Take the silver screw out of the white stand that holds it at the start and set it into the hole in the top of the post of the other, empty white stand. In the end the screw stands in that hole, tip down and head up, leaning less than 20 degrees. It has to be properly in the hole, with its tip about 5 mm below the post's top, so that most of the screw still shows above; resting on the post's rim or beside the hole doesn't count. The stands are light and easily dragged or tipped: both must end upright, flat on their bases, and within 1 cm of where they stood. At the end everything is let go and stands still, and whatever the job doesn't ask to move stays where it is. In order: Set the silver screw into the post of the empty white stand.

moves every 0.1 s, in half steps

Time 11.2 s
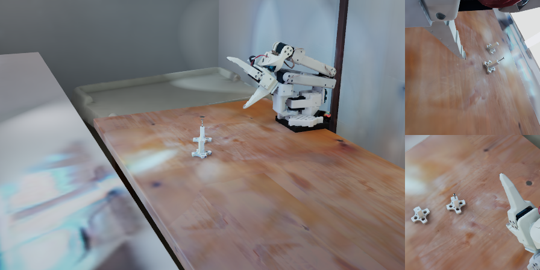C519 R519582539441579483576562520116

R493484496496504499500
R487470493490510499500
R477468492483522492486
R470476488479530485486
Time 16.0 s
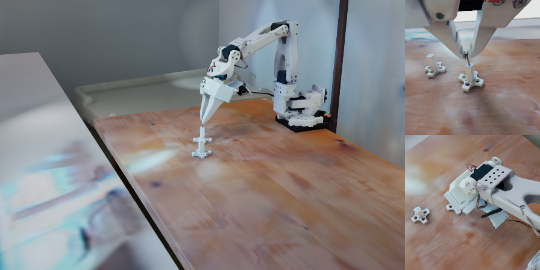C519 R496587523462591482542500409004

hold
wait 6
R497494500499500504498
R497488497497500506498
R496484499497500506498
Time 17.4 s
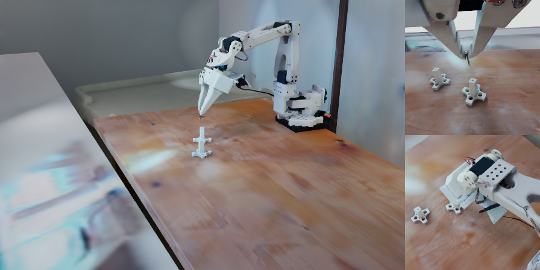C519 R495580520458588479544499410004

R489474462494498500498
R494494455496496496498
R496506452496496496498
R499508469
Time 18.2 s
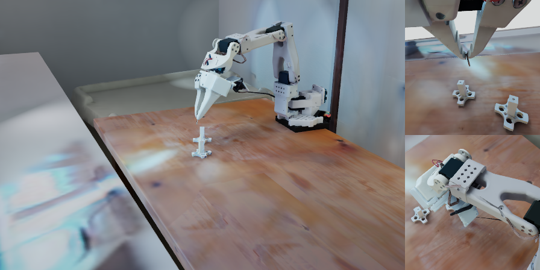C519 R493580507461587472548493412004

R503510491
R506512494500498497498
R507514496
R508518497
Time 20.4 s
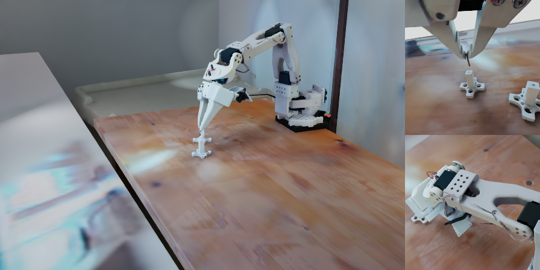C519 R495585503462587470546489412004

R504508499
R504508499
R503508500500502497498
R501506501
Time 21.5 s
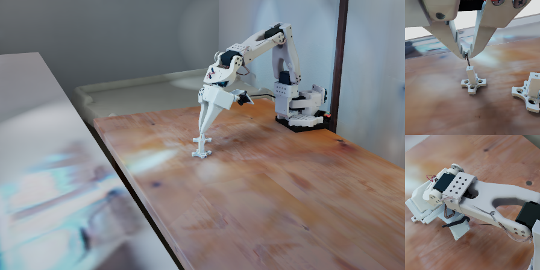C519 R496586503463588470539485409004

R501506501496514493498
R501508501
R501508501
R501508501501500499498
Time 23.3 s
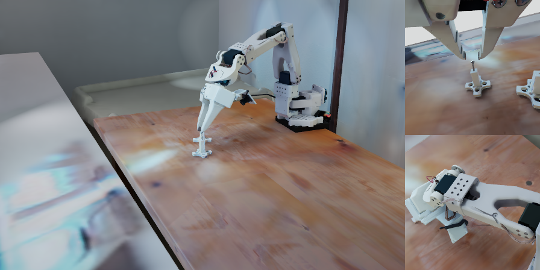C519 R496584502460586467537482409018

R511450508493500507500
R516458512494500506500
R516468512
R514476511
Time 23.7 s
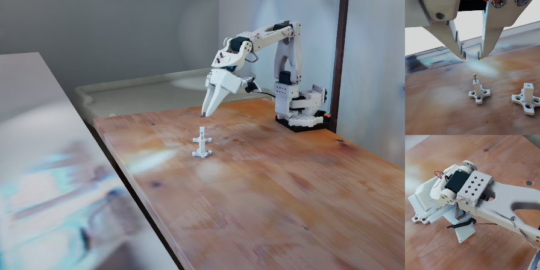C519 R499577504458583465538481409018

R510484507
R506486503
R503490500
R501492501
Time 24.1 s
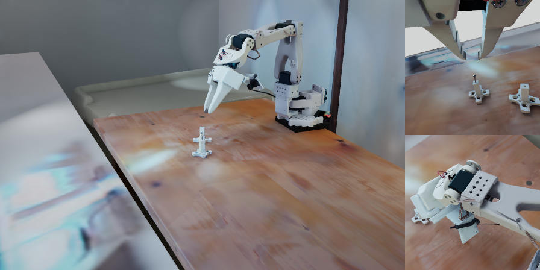C519 R500576505458583464538481409018

R503494500
R501494499
R500494500
R501494499
R500494500
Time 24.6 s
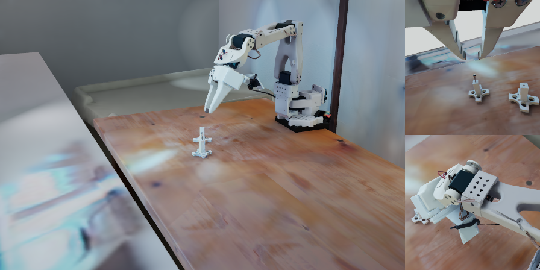C519 R500576505458584465538481409018

R500496500
hold
hold
hold
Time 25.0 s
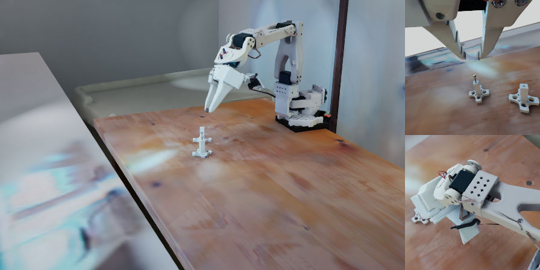C519 R500575505458583464538481409018

hold
hold
hold
hold
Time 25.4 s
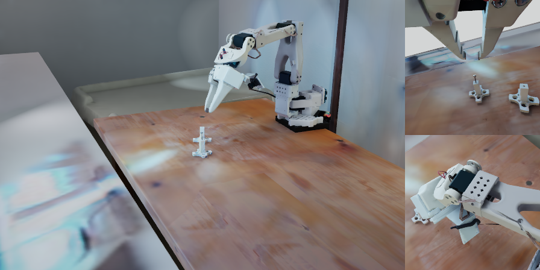C519 R500575505458583464538481409018

hold
hold
hold
hold
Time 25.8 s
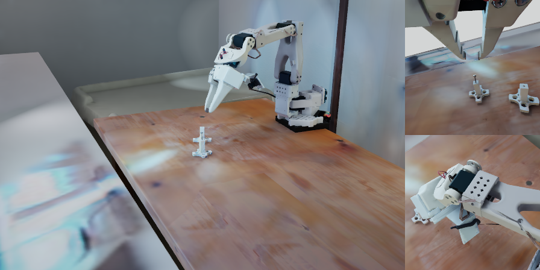C519 R500575505458583464538481409018

hold
hold
hold
hold
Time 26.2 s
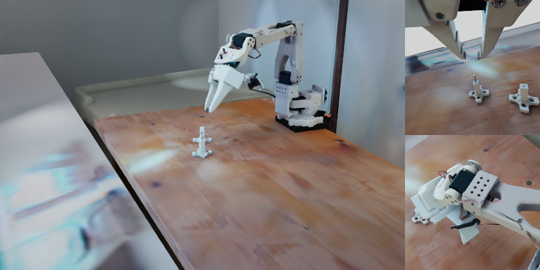C519 R500575505458583464538480409018

done
